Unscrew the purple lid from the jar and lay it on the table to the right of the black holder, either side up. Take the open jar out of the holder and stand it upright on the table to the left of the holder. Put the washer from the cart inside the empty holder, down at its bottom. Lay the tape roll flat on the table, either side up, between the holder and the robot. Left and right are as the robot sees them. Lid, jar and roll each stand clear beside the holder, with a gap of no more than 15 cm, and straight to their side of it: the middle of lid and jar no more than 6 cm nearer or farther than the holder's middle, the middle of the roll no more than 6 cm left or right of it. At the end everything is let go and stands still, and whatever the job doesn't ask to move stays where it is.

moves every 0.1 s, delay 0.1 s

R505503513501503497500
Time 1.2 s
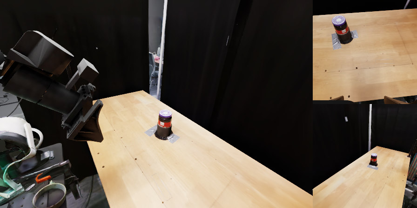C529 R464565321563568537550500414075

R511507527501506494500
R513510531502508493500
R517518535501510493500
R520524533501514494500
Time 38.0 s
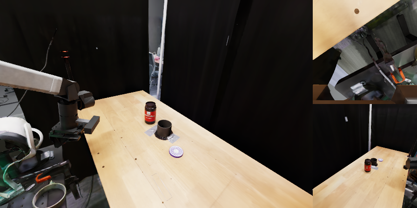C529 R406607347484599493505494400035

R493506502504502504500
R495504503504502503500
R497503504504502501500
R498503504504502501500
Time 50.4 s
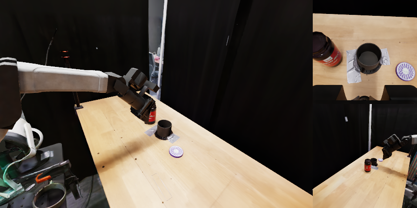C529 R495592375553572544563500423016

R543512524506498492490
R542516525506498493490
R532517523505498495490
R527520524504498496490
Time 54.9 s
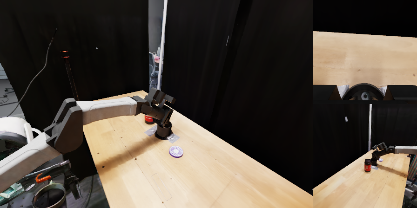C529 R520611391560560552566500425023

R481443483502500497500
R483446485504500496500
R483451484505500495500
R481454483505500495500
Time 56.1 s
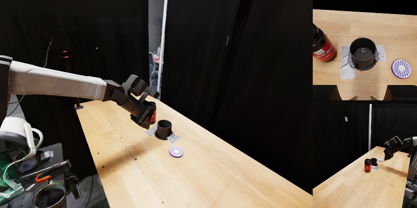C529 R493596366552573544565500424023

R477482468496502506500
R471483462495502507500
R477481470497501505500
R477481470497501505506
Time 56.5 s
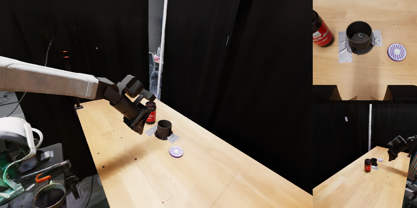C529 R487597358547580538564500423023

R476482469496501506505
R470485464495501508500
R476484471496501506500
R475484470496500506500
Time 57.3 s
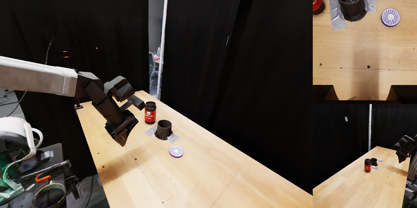C529 R472596339534590526561499421028

R473487471497500506500
R468488466495500508500
R474487472497500506500
R474488473497500506500
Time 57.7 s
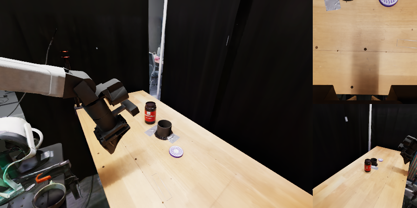C529 R464595330527594519560499420028

R472491471497500506500
R467492466496500508500
R475491474498500506500
R475493475498500505505
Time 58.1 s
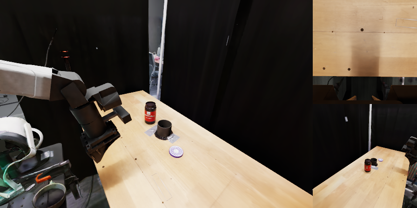C529 R455596321519597513559499420028

R473496475498500505505
R467499470497500506500
R475495477498500504500
R476498479499501503500
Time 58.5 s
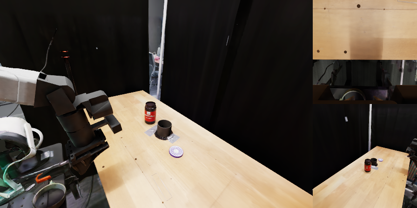C529 R446598313512599507559499419033

R476501480500501502500
R474504478499501503500
R479503481500501502500
R485501487501501501500
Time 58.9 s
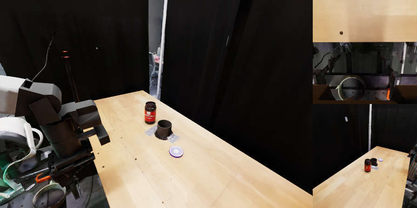C529 R437601305506600503558499418033

R488500490
R491499492502500499500
R493498494
R495497496502500498500
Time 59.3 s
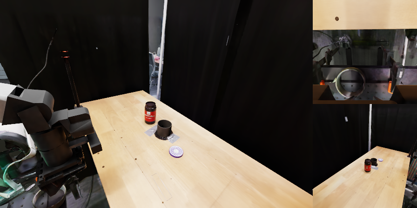C529 R432603301502600501557500418033

R496497497
R497497497502501498500
R497497497
R498497497502501498500
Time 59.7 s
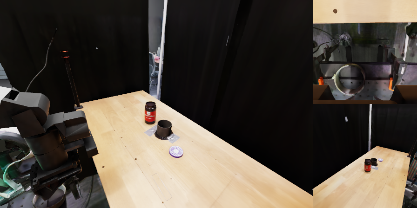C529 R429604300501600500557500418033

R500496499502501497500
R502495500503500497500
R504494501503500497500
R504494501503500497500
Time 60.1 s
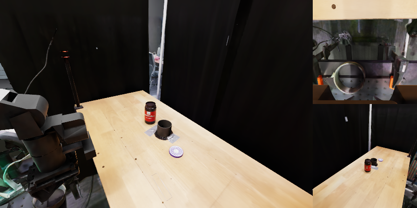C529 R428605299500600500557500418033

R504494502503500497500
R503494502503500497500
R503495502503500497500
R503496502
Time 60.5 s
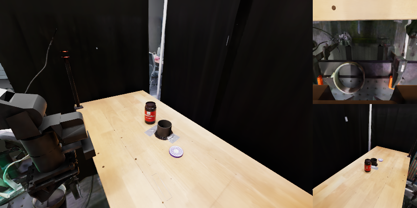C529 R429604298502600501557500418033

R502498502
R501499503
R501499503
R501499502
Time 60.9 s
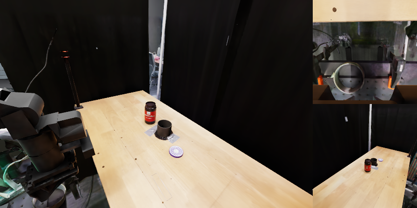C529 R429603298503600502557500418033

R501499502
R502499502
R502499502
R502499501
R502499501
R502499501
R502500501
R501514500
R501529500500500501500
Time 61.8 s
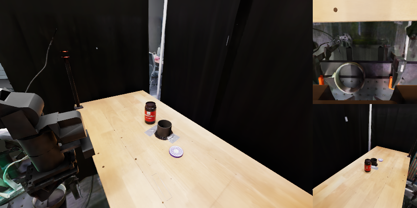C529 R429603299503600502557500418033

R500532499
R497537497499500503500
R498535497
R498534497
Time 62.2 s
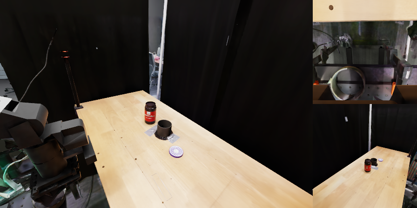C529 R429610299502600503557501418033

R498530497
R499523498
R498520498
R496519497
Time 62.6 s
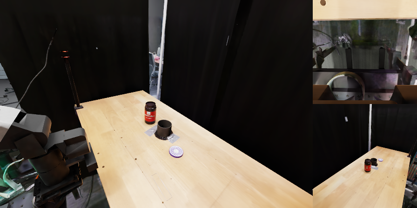C529 R429617299503600503557501418033

R494520495499500503500
R492519494498500503500
R493519494499500503500
R492518494
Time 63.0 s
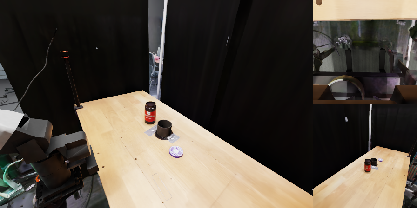C529 R429620298503600503557501418033

R492516495499500503500
R493513495498500503500
R494511496498500502500
R493510496498500502500
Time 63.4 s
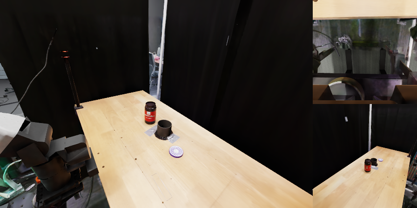C529 R429622298503600504557501418033

R493510495498500503500
R492509495498500503467
R492508495498500503467
R496504497499500501481
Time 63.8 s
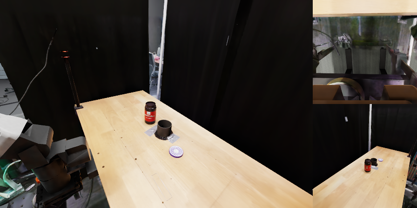C529 R427623298501600503557502418010

R499502499
R499502499
R499502499
R499502499
hold
hold
hold
hold
R499502499
hold
hold
R499502499
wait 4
R501487500
R503473501
R509459508
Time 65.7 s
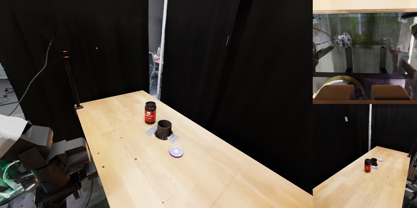C529 R427624297501600503557502418002

R518447515501500498498
R527454525502500496498
R526466528502500496498
R522478530501500499498
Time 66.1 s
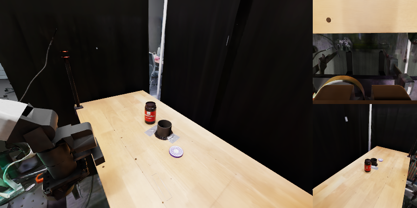C529 R435613303505600505558501418002

R522486530500501500498
R525487532501501498498
R528486534502501497498
R521487526502502497498
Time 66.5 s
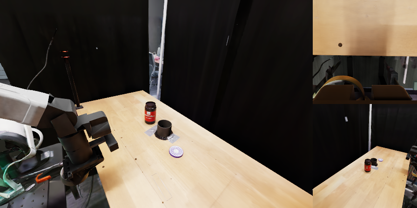C529 R444611313507600507560501420002

R523487527502502496498
R525487529502502496498
R531487536503501495498
R524487528502501496498
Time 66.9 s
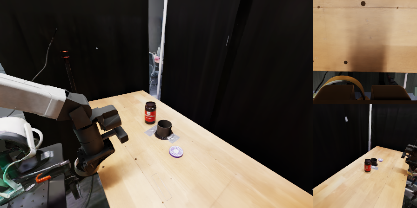C529 R451610320509599509560502420002

R523487527502501495498
R526487530502501495498
R532487536503501495498
R524488528502501496498
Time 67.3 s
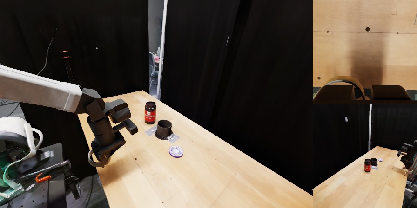C529 R459609328513598512561502420002

R521488526502501496498
R522488527501501496498
R526488532502501496498
R528489534502501496498
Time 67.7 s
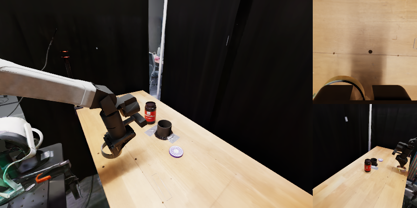C529 R468609337517597515561502421002

R526491532501501497498
R521493526500502498498
R519501524499502498498
R515507520
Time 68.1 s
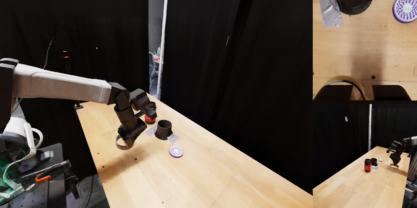C529 R478609348522596520562502422002

R513509517498502500498
R509511513
R506509508
R505507508
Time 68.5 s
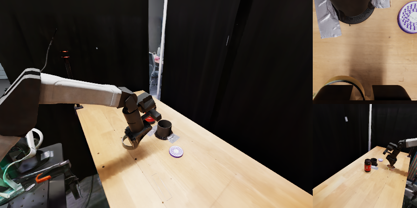C529 R483615352522596519562502422002

R506504508
R507502509
R507498510501502497498
R507497509501502496498
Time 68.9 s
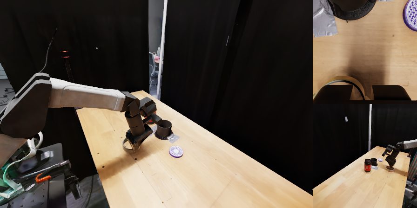C529 R483619352519597517562502422002

R507498509501502496498
R506500508501502496498
R504503507500502497498
R502504506
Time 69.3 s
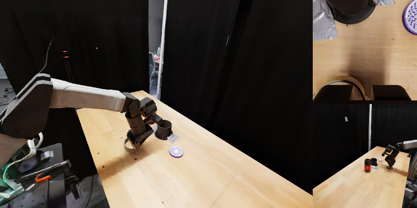C529 R485619354522596519562502422002

R500504504
R498504503
R498503502498501500528
R498502502498501500528
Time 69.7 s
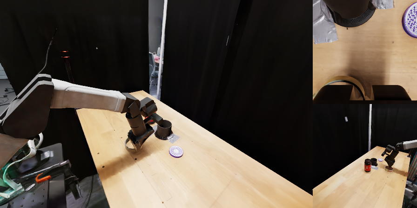C529 R485620354523595520562501422004

R498502502498501500523
R498501502
hold
R501497500
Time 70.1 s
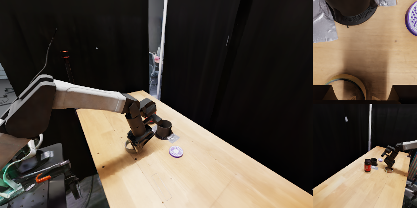C529 R484622355522596518562500421030

R502496499
R502496499
R501496500
R501497499
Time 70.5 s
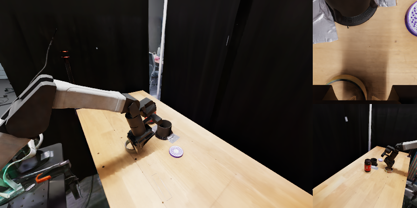C529 R485621355523596518561500421030

R500499498
R499499498
R499500498
hold
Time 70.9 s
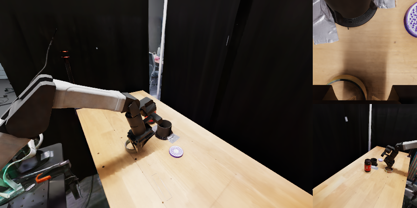C529 R485621355523596518561500421030

hold
hold
R498488500
R497477498
R493465496502500498500
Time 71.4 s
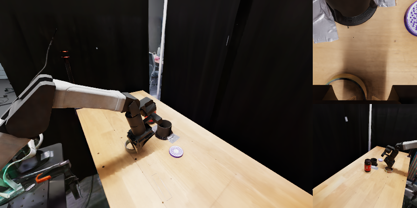C529 R484620355522596517561500421030

R489455493504500495500
R483447490507500492509
R480441488509500489509
R483443491511500487510
